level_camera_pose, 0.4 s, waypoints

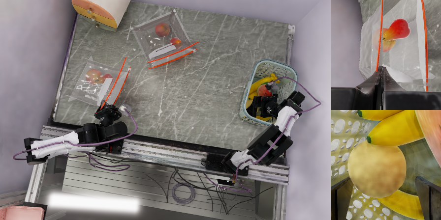R 432 1320 268, -43 79 44, 90 38 20, 89. L -258 1191 272, 3 36 93, 63 72 -29, 2. Camera 1371, 0 98 20, 100 0 0
R608830317457579544590538520089 L435798318503536593563572471002

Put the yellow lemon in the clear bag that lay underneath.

R608830317457579543590538520071 L435798318502536593563572471001
